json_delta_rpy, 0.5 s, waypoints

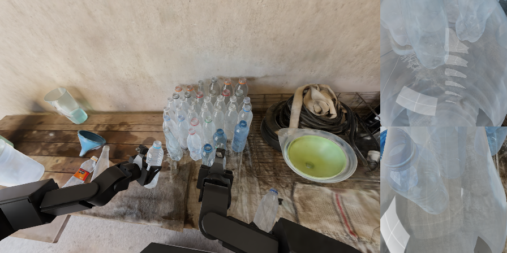R 435 -180 174, 69 1 -72, -11 -99 -12, 55. L 457 62 147, 62 -39 -68, -54 -84 -2, 55. Camera 220 -184 704, 61 17 -78, 12 -99 -13

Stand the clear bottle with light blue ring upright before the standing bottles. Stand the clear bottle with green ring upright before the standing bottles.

{"right": {"position": {"x": 80.2, "y": -83.2, "z": -12.6}, "rotation": {"roll": -7.4, "pitch": -23.8, "yaw": -3.7}, "grip": 0.47}, "left": {"position": {"x": -10.1, "y": -141.6, "z": -5.0}, "rotation": {"roll": -13.8, "pitch": -19.6, "yaw": 0.0}, "grip": 0.48}}
